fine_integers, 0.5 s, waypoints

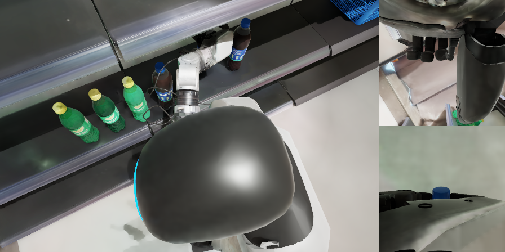R -32 -557 224, 6 -100 -3, -100 -6 0, 29, tips -44 81 193, -45 124 200, -40 77 130, -64 82 125, -80 90 121. L 310 195 156, 84 -52 -15, 54 81 24, 104, tips 6 43 197, 11 170 209, 21 89 128, 40 92 130, 61 100 128. Camera 114 28 785, -6 -38 -92, -99 14 0
-3184,-55725,22408,12819,-12018,12384,2853,-4361,8057,19306,-4462,12423,20027,-3977,7695,12960,-6388,8195,12451,-8045,8970,12110,30959,19481,15638,6687,15930,-2246,10400,565,4349,19707,1066,16969,20885,2109,8917,12754,3983,9195,12952,6098,9967,12836

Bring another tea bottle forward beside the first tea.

-3117,-55857,23864,12669,-11845,12584,972,-4361,8057,19306,-4462,12423,20027,-3977,7695,12960,-6388,8195,12450,-8045,8970,12110,30964,19484,15650,6687,15927,-2245,10400,561,4349,19708,1066,16969,20885,2109,8917,12753,3983,9195,12952,6098,9968,12833
